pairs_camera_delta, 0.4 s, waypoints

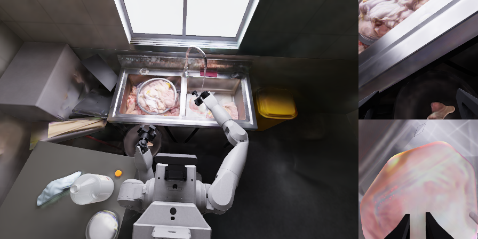R 164 -154 1455, -28 20 94, 76 -56 34, 17. L -242 77 1199, 6 -48 87, 81 54 24, 89. Camera 1124, 0 -40 -91

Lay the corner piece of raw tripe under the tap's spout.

R: position x=-14 y=-57 z=+16 rotation rx=+3.2 ry=+1.3 rz=+8.6 grip=-17
